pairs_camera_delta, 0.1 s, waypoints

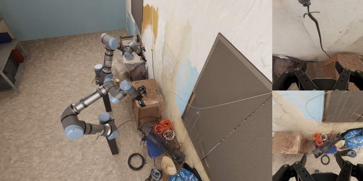R 67 100 1373, 48 45 75, 23 76 -60, 87. L 132 -431 2214, 60 51 61, 20 65 -74, 88. Camera 2312, 0 -63 -77

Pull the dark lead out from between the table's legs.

L: position x=+25 y=+93 z=+67 rotation rx=+0.5 ry=-0.6 rz=+0.6
